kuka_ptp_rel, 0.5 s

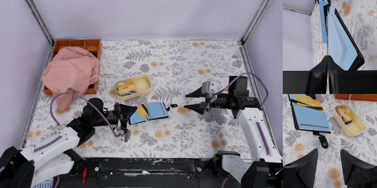R joints -3 60 45 -39 -76 -66, 225 -161 213, 20 96 -21, 96 -16 21, 41. L joints -37 58 20 19 39 76, 213 52 160, 22 -94 -26, -45 14 -88, 0. Camera -173 8 964, 50 2 -87, 1 -100 -2

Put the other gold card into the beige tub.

R: PTP_REL {A1 -0.44, A2 5.26, A3 3.28, A4 -1.81, A5 -0.46, A6 15.66}
R: GRIP(41.5)
L: PTP_REL {A1 -1.48, A2 -2.63, A3 0.06, A4 -2.31, A5 1.29, A6 -0.35}
L: GRIP(0.0)
